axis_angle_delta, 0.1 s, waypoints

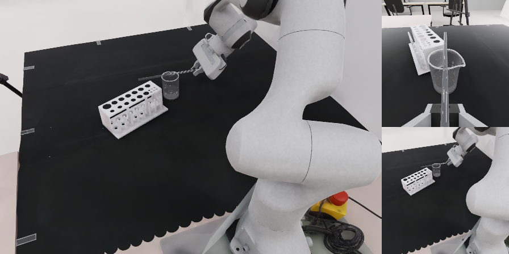R 655 -65 103, 5 74 -67, 100 -8 0, 7. Camera -231 298 742, 66 -26 -71, -35 -94 2

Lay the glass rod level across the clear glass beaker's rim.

position: -0.2 0.0 0.1; rotation: 0.68 0.35 0.64 0.2; gripper: 0.0
